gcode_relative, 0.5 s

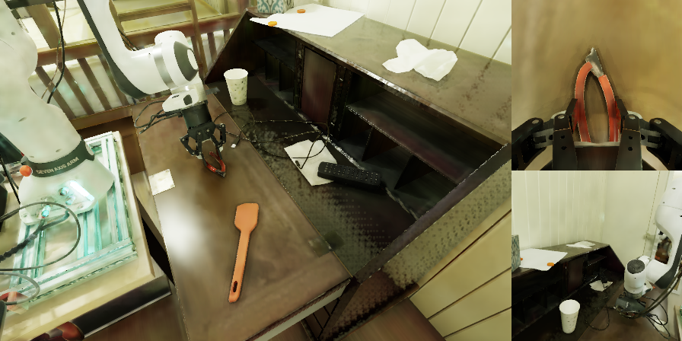R 335 -55 17, -1 -44 -90, -100 -3 2, 47. Camera 230 -622 534, 28 64 -72, 89 -46 -7

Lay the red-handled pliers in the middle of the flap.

G91 G1 X0.8 Y0.0 Z-0.1 A0.2 B0.0 C0.0 S59.9
